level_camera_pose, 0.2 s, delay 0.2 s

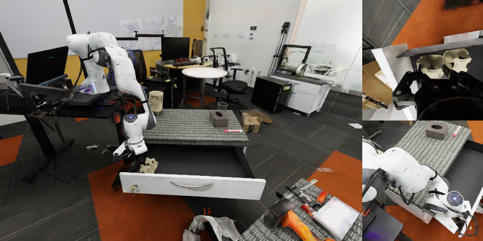R -241 709 701, 3 100 -5, 21 4 98, 71. Camera 598, 0 47 88, 100 0 0
R440677425503600495521504598071

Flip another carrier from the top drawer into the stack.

R440646431485597520538487592070
